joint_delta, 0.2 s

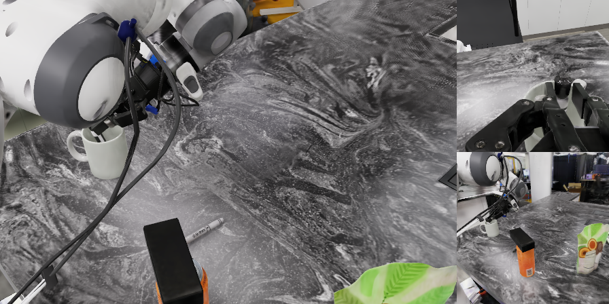R joints 4 27 22 -94 25 67 35, 345 299 112, -88 12 -45, 14 99 -1, 25. Camera 112 -432 650, 46 61 -65, 80 -60 0

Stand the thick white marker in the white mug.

R500483499481483523480511
